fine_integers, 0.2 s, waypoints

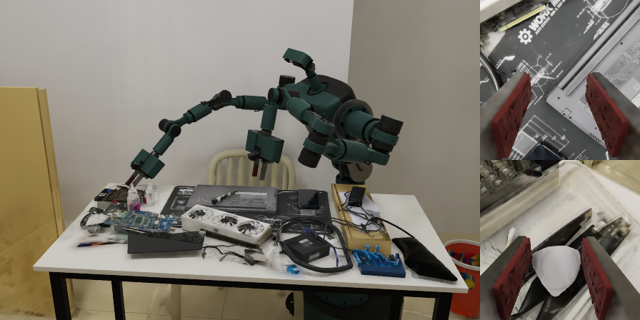R 775 -157 38, 72 19 -67, 26 -97 0, 31. L 381 217 165, 20 5 -98, 26 -97 0, 33. Camera 984 1674 794, -32 -88 -34, -94 34 0
77533,-15739,3799,-27567,-3662,-12246,3083,38129,21692,16472,-30712,-4063,-3142,3317

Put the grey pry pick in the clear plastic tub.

77633,-15827,4071,-27551,-3699,-12291,2871,38136,21690,16455,-30710,-4052,-3148,3394
